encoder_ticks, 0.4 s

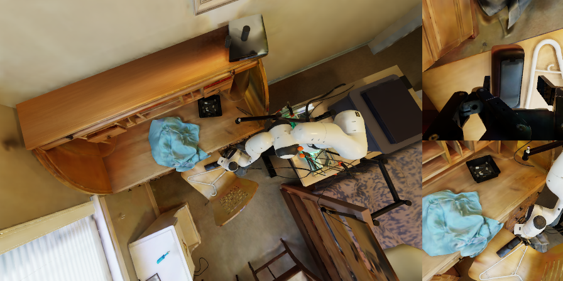R joints -23 83 13 -79 -58 160 36, 614 -82 -281, 9 -10 -99, 5 99 -10, 66. Camera 720 -140 1063, -6 -14 -99, -93 37 0
1790,2994,2198,1151,1388,3871,2461,66

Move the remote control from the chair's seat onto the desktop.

1798,3135,2211,1324,1422,3852,2390,66
